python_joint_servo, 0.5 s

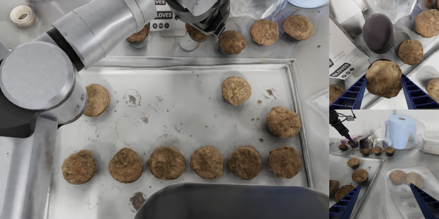R joints 76 -51 -50 -124 11 -42 -8, 237 -421 165, 89 35 -29, 36 -93 -4, 103. L joints -106 24 -78 -46 94 67 77, 555 -52 101, 34 -24 -91, -58 -81 0, 66. Camera 136 27 698, 32 1 -95, 3 -100 0
right.servo_j([1.328, -0.890, -0.877, -2.165, 0.195, -0.728, -0.147])
right.gripper.move(0.103)
left.servo_j([-1.849, 0.416, -1.367, -0.797, 1.645, 1.171, 1.342])
left.gripper.move(0.066)

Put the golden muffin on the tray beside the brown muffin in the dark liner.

left.servo_j([-1.827, 0.447, -1.342, -0.834, 1.651, 1.170, 1.339])
left.gripper.move(0.065)
